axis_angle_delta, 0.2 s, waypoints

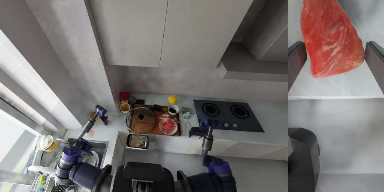R 416 -480 126, 0 0 -100, 0 -100 0, 90. L 534 480 45, 0 0 -100, -69 -72 0, 56. Camera -87 -4 1311, 64 4 -77, 7 -100 1

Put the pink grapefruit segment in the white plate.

right position: 0.2 -0.1 0.1; rotation: 0.16 -0.70 0.69 0.1
left position: 0.0 0.0 1.2; rotation: -0.71 -0.50 0.50 0.6; gripper: 5.5
